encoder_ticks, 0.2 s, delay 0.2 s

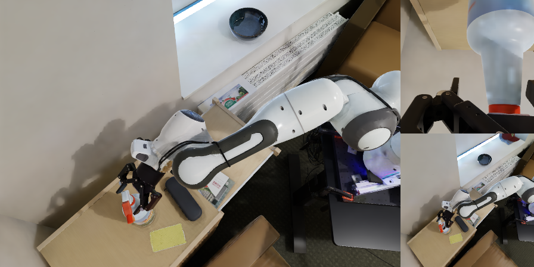R joints 1 66 23 -56 36 156 -76, 895 265 214, 53 60 -61, -75 66 0, 82. Camera 666 414 1050, 3 -43 -90, -100 -9 1
2060,2795,2310,1410,2463,3825,1182,82

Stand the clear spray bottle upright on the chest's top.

1912,2582,2398,1096,2535,3872,1083,90
